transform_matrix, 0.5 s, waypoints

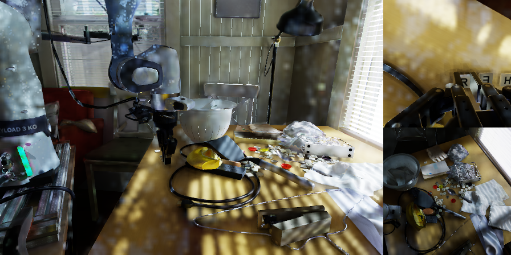R 367 -12 17, 0 0 -100, 0 100 0, 17. Camera 151 -671 315, 40 88 -27, 91 -42 1
matrix: -1.000 -0.001 0.001 0.367 -0.001 1.000 0.003 -0.012 -0.001 0.003 -1.000 0.017; gripper: 0.017

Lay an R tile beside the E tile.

matrix: -1.000 -0.001 0.001 0.367 -0.001 1.000 0.003 -0.012 -0.001 0.003 -1.000 0.016; gripper: 0.032
